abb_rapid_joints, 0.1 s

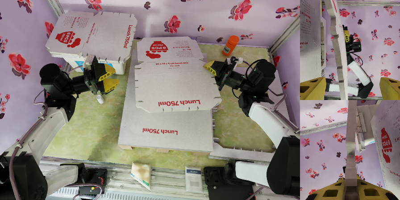R joints -7 81 43 31 -63 93, 378 -200 251, 56 83 -7, -18 4 -98, 8. L joints 0 77 45 34 75 -91, 320 136 294, 26 -97 0, 2 1 100, 59. Camera -6 10 803, 41 1 -91, -1 -100 -2
T_ROB_R: MoveAbsJ [-7.2,81.5,42.7,30.5,-62.8,93.0], vmax, fine, tool0;
T_ROB_R: g_MoveTo 8.2;
T_ROB_L: MoveAbsJ [-0.5,77.5,44.5,33.5,74.5,-90.8], vmax, fine, tool0;
T_ROB_L: g_MoveTo 58.7;

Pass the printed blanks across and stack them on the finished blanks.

T_ROB_R: MoveAbsJ [-5.9,83.0,49.5,32.0,-67.1,91.4], vmax, fine, tool0;
T_ROB_R: g_MoveTo 0.0;
T_ROB_L: g_MoveTo 58.6;
